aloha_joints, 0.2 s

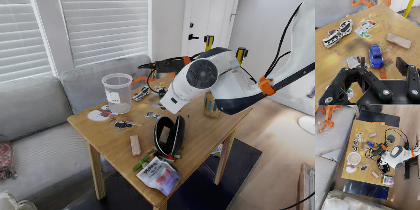R joints -11 8 23 -121 -74 132 -69, 657 4 62, 54 -58 -61, -73 -69 0, 68. Camera 335 586 436, 48 -70 -53, -82 -57 1
[-0.185, 0.135, 0.397, -2.110, -1.292, 2.309, -1.212, 0.77]

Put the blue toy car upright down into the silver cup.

[-0.175, 0.185, 0.391, -2.084, -1.303, 2.279, -1.170, 0.77]
